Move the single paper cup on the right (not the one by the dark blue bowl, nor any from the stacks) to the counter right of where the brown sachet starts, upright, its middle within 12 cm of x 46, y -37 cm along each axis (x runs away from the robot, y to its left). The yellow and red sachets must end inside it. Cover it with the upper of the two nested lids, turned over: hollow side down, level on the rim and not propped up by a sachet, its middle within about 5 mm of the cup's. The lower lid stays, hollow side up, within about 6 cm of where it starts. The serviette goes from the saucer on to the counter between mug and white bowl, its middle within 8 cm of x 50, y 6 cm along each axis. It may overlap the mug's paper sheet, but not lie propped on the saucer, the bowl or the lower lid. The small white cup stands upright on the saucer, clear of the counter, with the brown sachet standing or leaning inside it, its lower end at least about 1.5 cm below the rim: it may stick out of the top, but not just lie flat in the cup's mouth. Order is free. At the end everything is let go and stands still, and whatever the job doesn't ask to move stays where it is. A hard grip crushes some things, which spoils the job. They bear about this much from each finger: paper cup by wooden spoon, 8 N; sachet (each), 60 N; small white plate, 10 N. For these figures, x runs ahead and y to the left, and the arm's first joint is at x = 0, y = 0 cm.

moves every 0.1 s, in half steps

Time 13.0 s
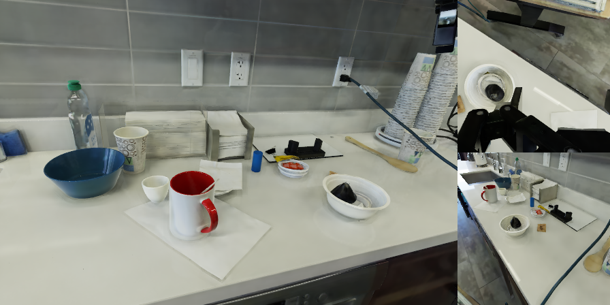C525 R575508351510597478436489424084e647448276

R526526533511526507500
R553552566523552511500
R582574594529574515500
R606582603532584518500
R614580602530586519500
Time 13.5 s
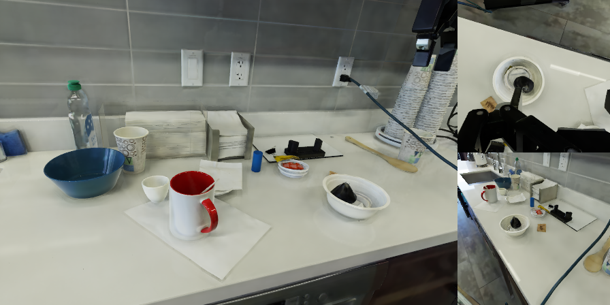C525 R585517367497599488414491450084e648449272

R614574600526586520500
R612566601522586520500
R611560605518584521500
R612554607514584523500
R611550610509582525500
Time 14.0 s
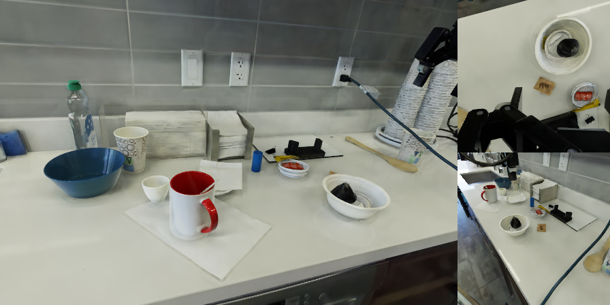C525 R607529388481598506402481499084e647451267

R607548613506582528500
R607548617502582529500
R608548619498582530500
R609546623495580534500
R613542628493580534500
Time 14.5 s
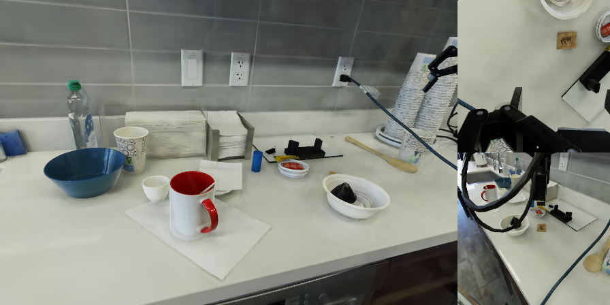C525 R628537407468593520420462546084e644448278

R617540633489580536500
R621542633486582539500
R624544635484582539500
R623548633482582540500
R620552631479580543500
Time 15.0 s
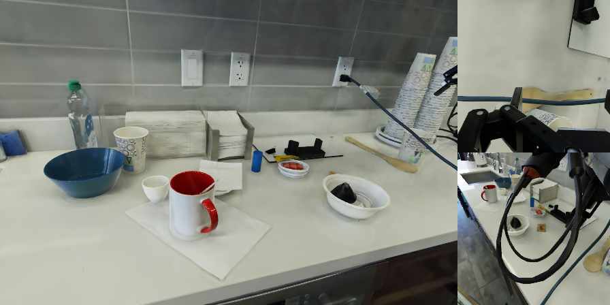C525 R650545428456583534467450580084e641447301

R613558621476576547500
R610560614473574550500
R604566603470572553500
R597570595469570556500
R585578580467568558500
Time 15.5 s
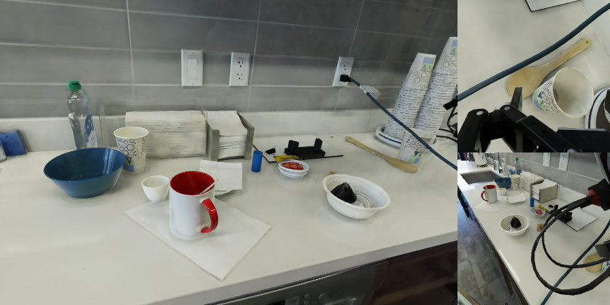C525 R669556445448573545525463590084e638455329

R577584568466566561500
R564590554465564563500
R554592545466562565500
R535564534474542547500
R518534526485524529500
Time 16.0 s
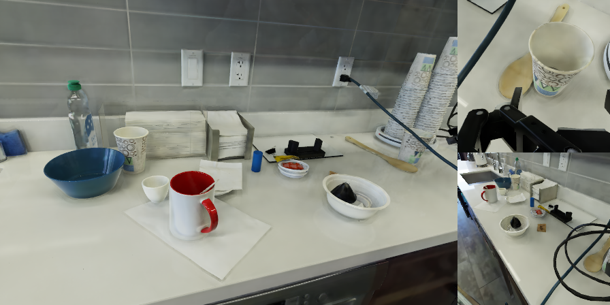C525 R680573450443564551564495577084e643467346

R506504523493510515500
R497486520499506509500
R495480517501504508500
R496484512500504506500
R498488507500502506500
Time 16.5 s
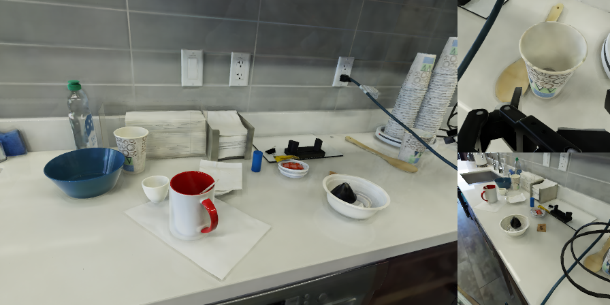C525 R680573453442563552566499575084e644469348

R499494503
hold
hold
hold
hold
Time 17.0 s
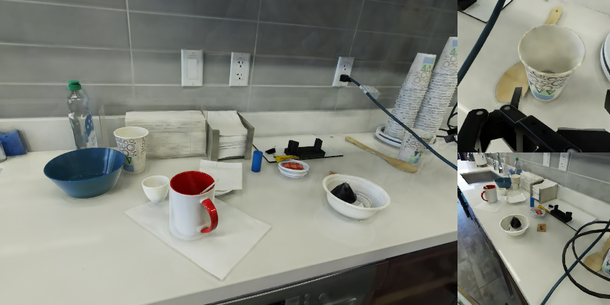C525 R680573453441561552567501575084e644469348

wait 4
R486522507
R473544514
R460564520
R459580523
R474566518500500494500
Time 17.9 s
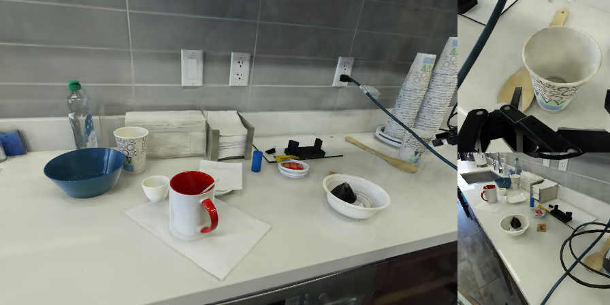C525 R673579456439560552566503575084e644472351

R479558520501500491500
R483548523501500491500
R490534520503500490500
R491532522501500491500
R491532522501500491500
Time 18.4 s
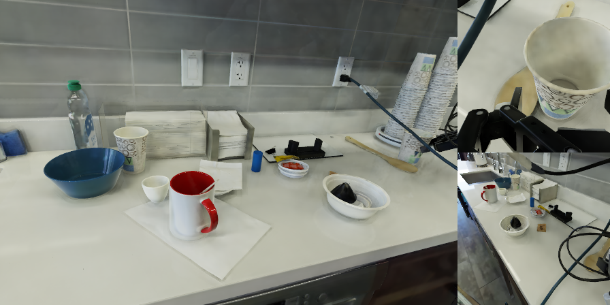C525 R669585458439560552567503575084e642475354

R491532522501500491500
R495528517501500491500
R497526516501500491500
R498524513502500493500
R497524516502500493500
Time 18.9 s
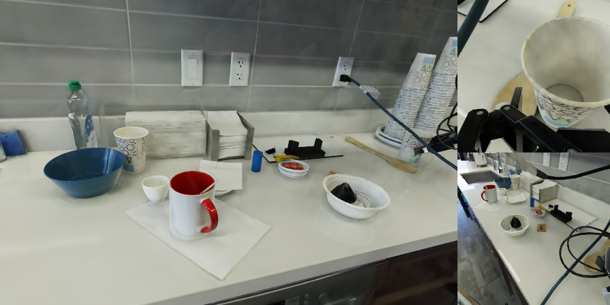C525 R666588461439560552567503574084e642477356

R497526516502500493500
R495526517501500491500
R498526513501500491500
R501522510501498491500
R505518507501498491500
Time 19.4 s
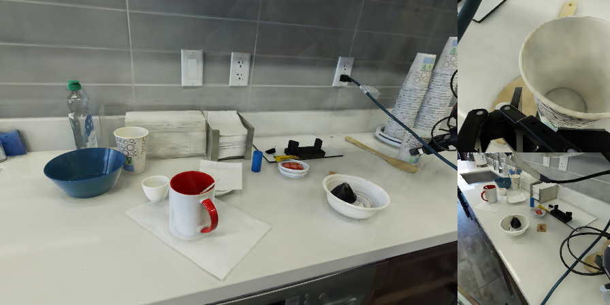C525 R664590463439560552567503575084e641478357

R506514506501500491494
R506512506501500491494
R506512504501500491495
R506512504502500493500
R503512503502500493500
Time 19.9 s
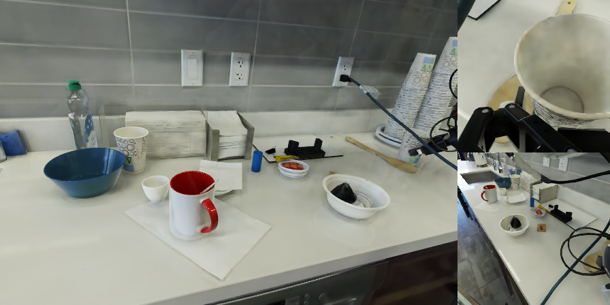C525 R665591463440561552567502575078e641479357

R503510501
R503506501
hold
hold
hold
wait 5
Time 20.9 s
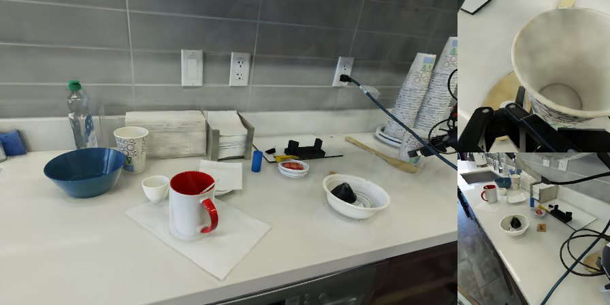C525 R665592463442562553567500574077e640479357

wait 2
R497472499
R497444499
R497418497
R494400494
R491386486
R489380481495498504500
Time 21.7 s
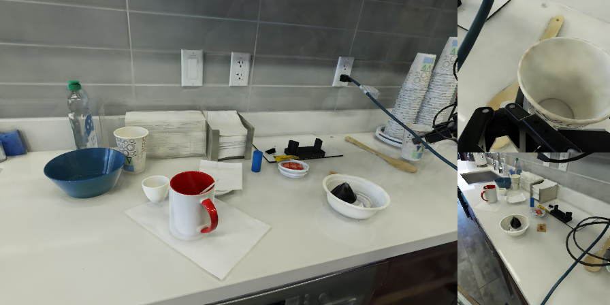C525 R667579466443561554567497574077e639474353

R488372477493498505500
R486368473494498506500
R486366471494500506500
R485366469494500506500
R482368466493500505500
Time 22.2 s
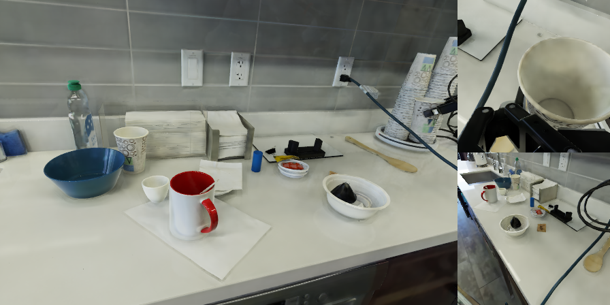C525 R667555467443561555567496574077e639464344

R477370466493500505500
R458382453493502505500
R441392440493504505500
R416426419493506505500
R401454405493510505500
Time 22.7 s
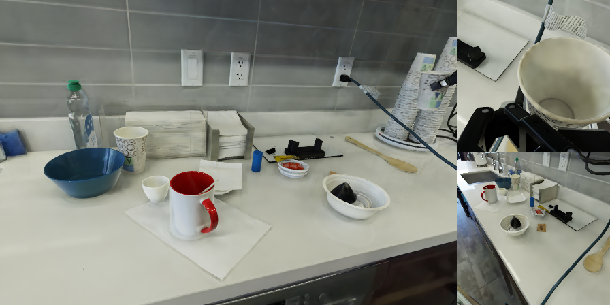C525 R660534463443561555568497573077e637455330

R389480395495512504500
R382492389495514504500
R379498384495514504500
R380496381497512503500
R382496382497512503500
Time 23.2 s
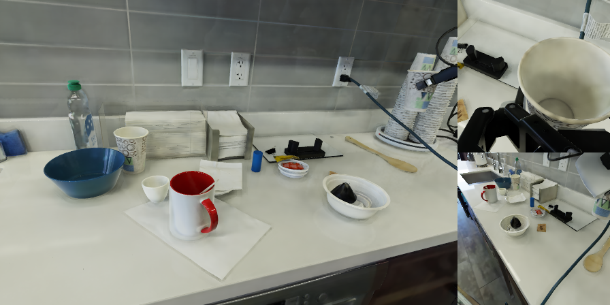C525 R640534450448562559575499567077e637447310

R387498383499512503500
R396518390499510503500
R405538398499510503500
R428570417499510503500
R450594437500506500500
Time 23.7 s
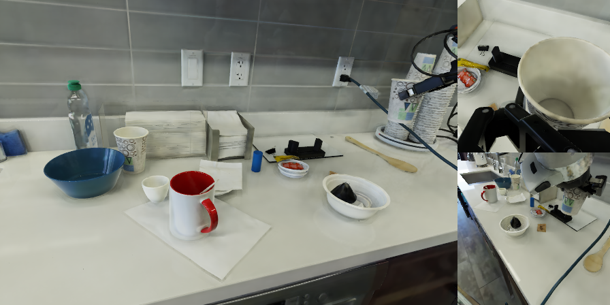C525 R622541435451561562579501561077e640446296

R475612458
R491620475
R503628490
R504630499
R501632504
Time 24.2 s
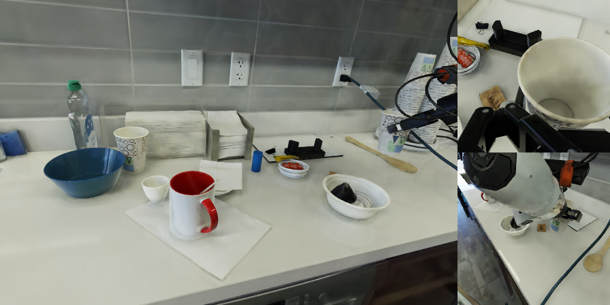C525 R620561430452561563580501560077e636446305

R501630508
R500590513
R502552516
R502516518
R500496517
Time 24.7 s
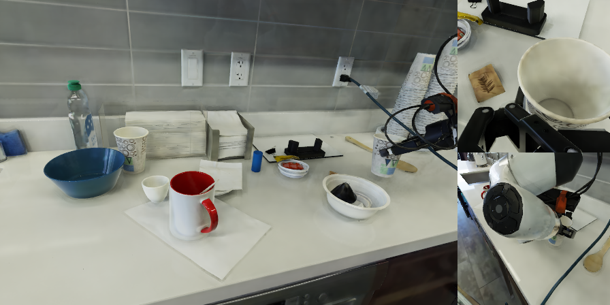C525 R620578429453563562580500560077e630450319

R498488513
R499490509
R499494504
R501496502
hold
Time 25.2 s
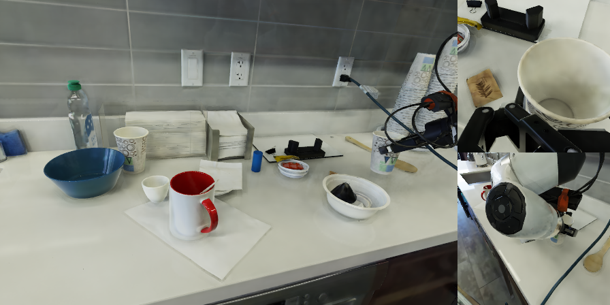C525 R620577431452562563579500561077e630450319

hold
hold
R502510499
R499520498
R499530498
R499538498
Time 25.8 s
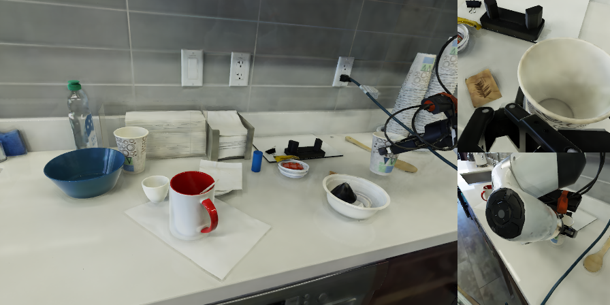C525 R620578431452561563579500561077e629450320

R501542497
R502544499
R500542500
R501540502
R499536503
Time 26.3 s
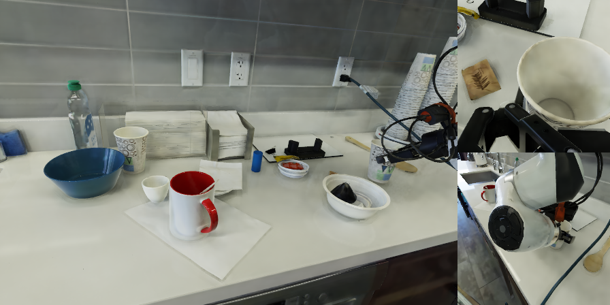C525 R620584430452561563579500561078e627452325

R499528503
R499524503
R498522501
R500524500
R500526500
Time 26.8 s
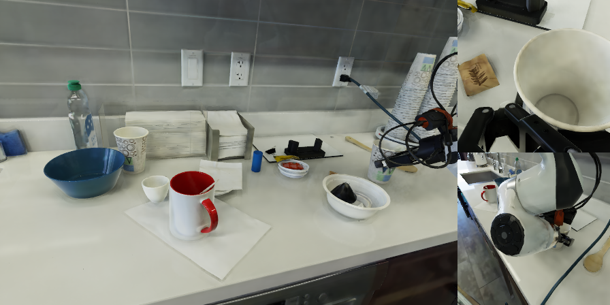C525 R620588430452561563579500561078e626454328

R500524500
R498518501
R498514501
R498508501
R498506501
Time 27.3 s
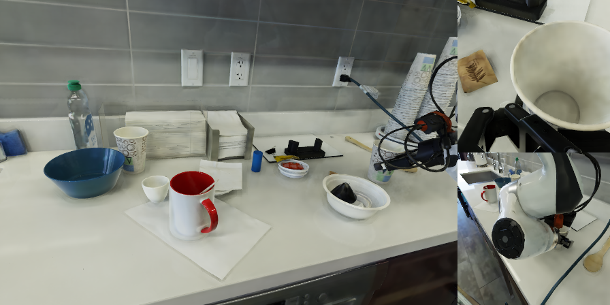C525 R620590430452561563579500561078e625455330

R497506499498500501507
R497506499498500501507
R497506499498500501505
R496504501
hold
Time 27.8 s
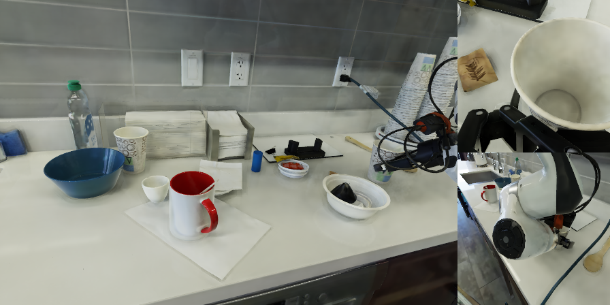C525 R620591430452561563579500561084e625455330

hold
hold
hold
hold
hold
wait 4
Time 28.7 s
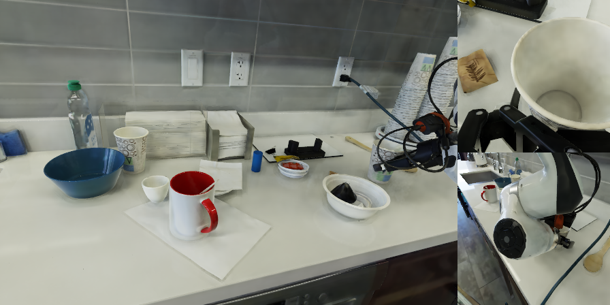C525 R620591430452561563579500561084e625455330

R513490483
R526478465
R538456446
R545432429
R546398420501498497500
R542374415
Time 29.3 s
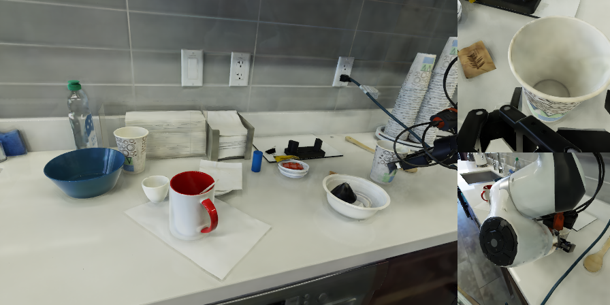C525 R628585425453563562580500560084e630451322

R517352428506486481500
R492342441511476466500
R471364459519460451500
R455392469524450441500
R453430474525444434500
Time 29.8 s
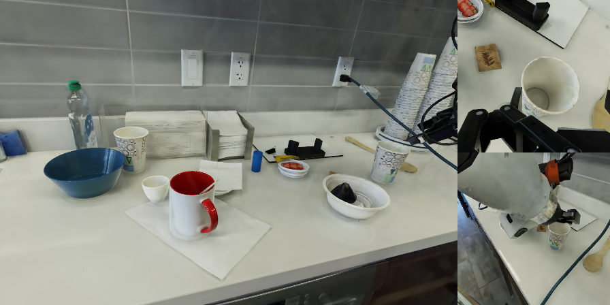C525 R627560420459569559563475573084e639446296

R456456477524440430500
R457470481522436429500
R459474485521434427500
R458474489522432429500
R459474491520432431500
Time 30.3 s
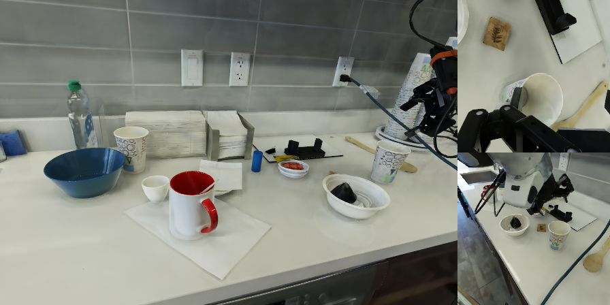C525 R617554421468578554511447584084e637445290

R457476492518432432500
R458480494517432433500
R456482494515432433460
R453486498513430434460
R449488501509428435460
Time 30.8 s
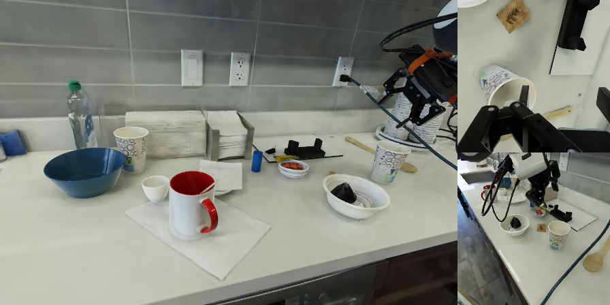C525 R608550422478584550457446572071e632445289

R446488504506428439464
R444492509502426438474
R444494515500424439484
R443500520497420437493
R442504522497418437500
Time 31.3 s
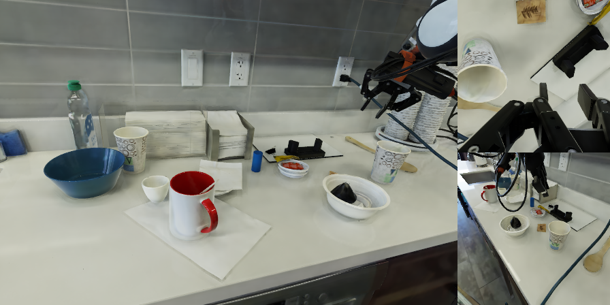C525 R596548422490589545414470540035e627445290

R441508525494416441500
R439512526492416441500
R440514528490416442500
R436514529488414443500
R433518528485414444500
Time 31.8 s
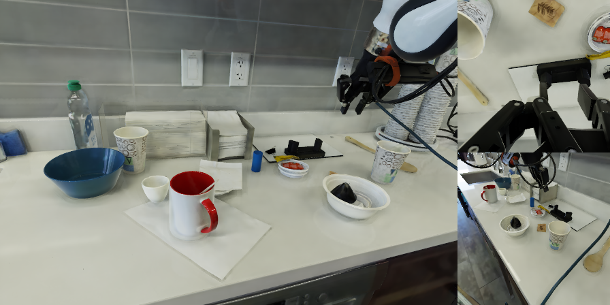C525 R583550425503592538401508487035e624446300

R430520529483412445500
R430522529481412445500
R430526529479412446500
R430528529478412449500
R432532530474412450500
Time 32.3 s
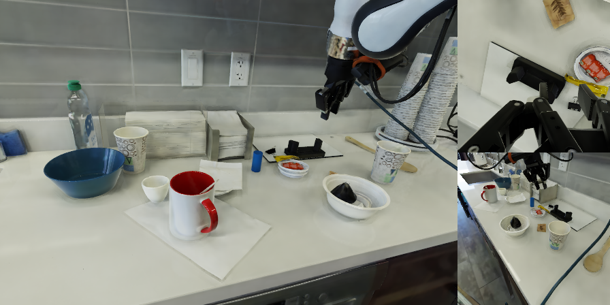C525 R570554427515594531428532438035e621449314

R432534530472412450500
R435536531470412451500
R435540531469412454500
R437542533467412454500
R439546532465412455500
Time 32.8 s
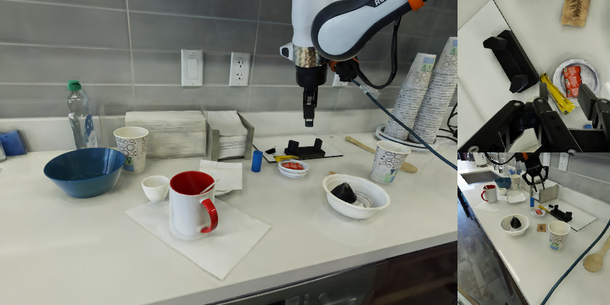C525 R559561429527593524480530407035e615456329

R441548531463414456500
R439556532460414459500
R437562533460414459500
R430588535461420463500
R420612537462426465500
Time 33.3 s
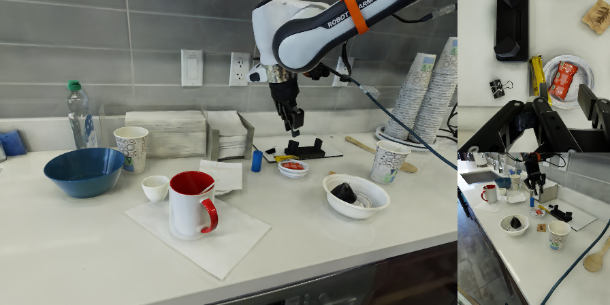C525 R549572432538591518533505406035e606468343

R437592531474448475500
R459560527484468484500
R481524524492482490500
R495496521497488492500
R500486517502490493500
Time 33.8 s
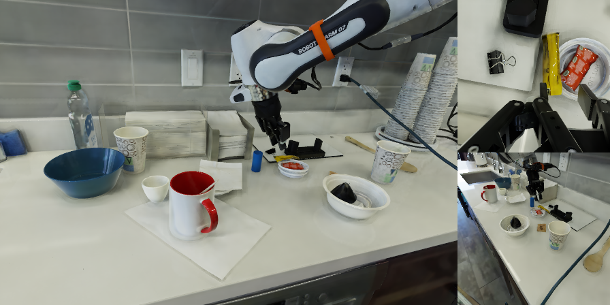C525 R543582435541590515546494412035e600479350

R500490511502490493500
R499496504502492493500
R500502500501494496500
hold
R503504501
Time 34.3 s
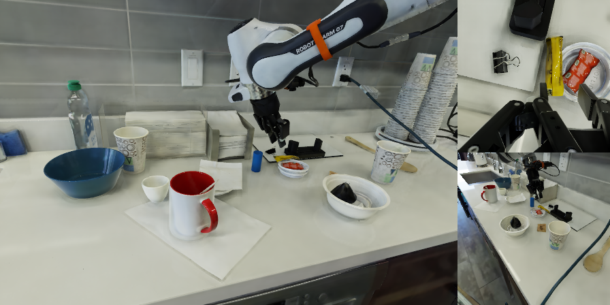C525 R542581436543589517550493414035e598479350

R503502503
hold
hold
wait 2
R513516506
R529530515
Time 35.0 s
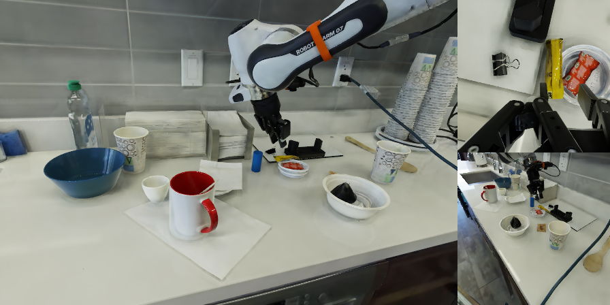C525 R544582436543589517550492414035e599480350

R541546521500502500500
R546552522
R535544515
R524538508
R516530503
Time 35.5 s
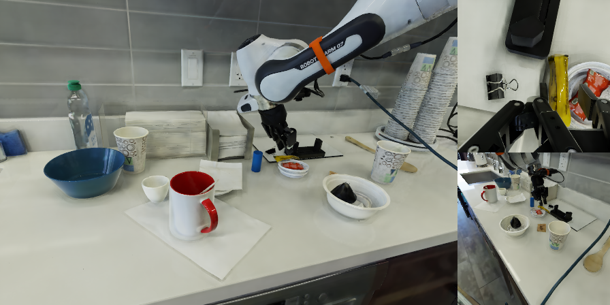C525 R550589440545588516548491413035e600482353

R510528499
R509528497
R508524497
R508524497
R508522497
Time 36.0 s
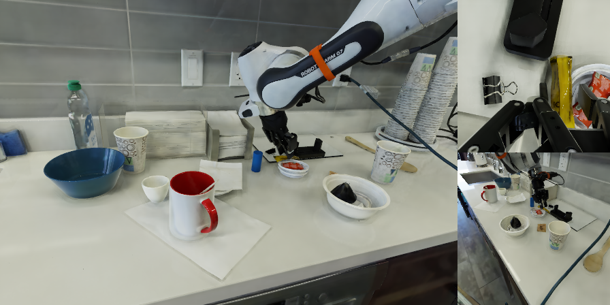C525 R552593441545588516549491413035e600484354

R508524497
R508520497
R508516493
R507512489
R507508489
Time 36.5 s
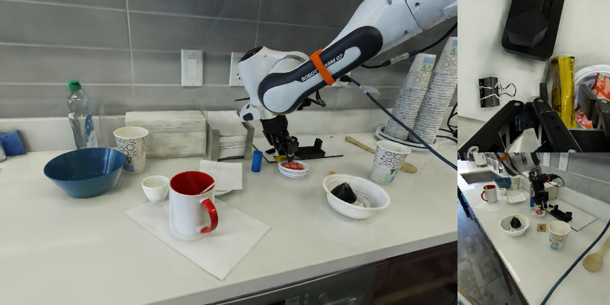C525 R552596441544588516549491414035e600484354

R506506492
R506504492504502505480
R506502494504502505480
R506502492503502503484
R507500491503502503492
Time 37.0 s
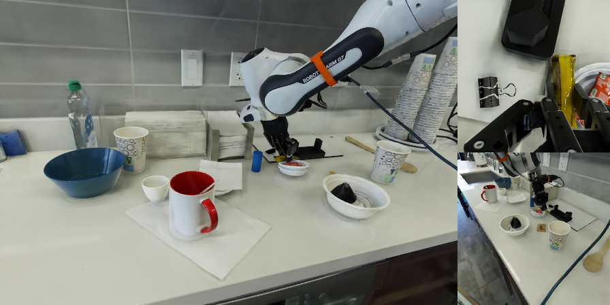C525 R553597441543589517550492414021e600484355

R505498490501502502494
R504498492501502502495
R502498493500502500495
R499498496500500500495
hold
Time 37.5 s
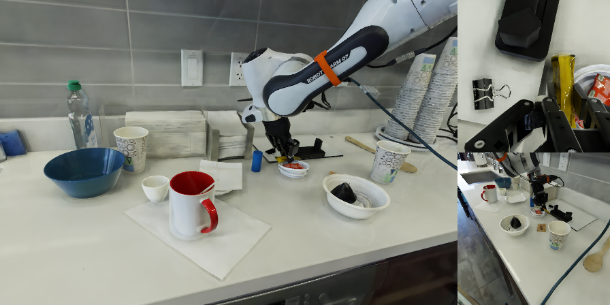C525 R554596440543589517549493413020e601482354

R496498501
R496498501
R496498501
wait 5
R499468504
R498438505
R508408504499502503490
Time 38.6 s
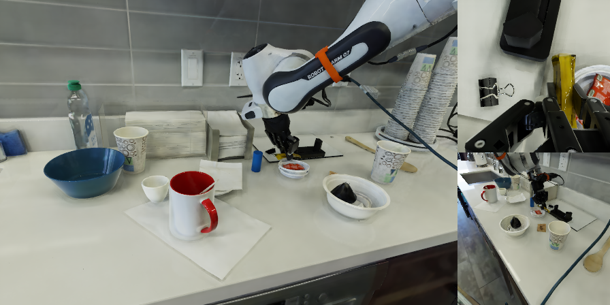C525 R553592440542589518549495413019e602480352

R519390500496504506490
R557382486493514515490
R591382474490520525490
R625388463490526531490
R639392455491526535490
